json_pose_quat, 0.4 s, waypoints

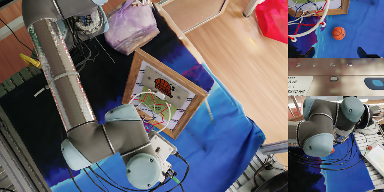R 580 21 194, -9 13 -99, 96 29 -5, 106. Camera 624 -26 1274, -19 14 -97, 59 81 0
{"arm": {"position": [0.580, 0.021, 0.194], "rotation": [0.075, -0.597, -0.798, -0.023], "gripper": 0.106}}

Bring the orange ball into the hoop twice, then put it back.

{"arm": {"position": [0.583, 0.035, 0.077], "rotation": [0.158, -0.568, -0.800, -0.111], "gripper": 0.107}}
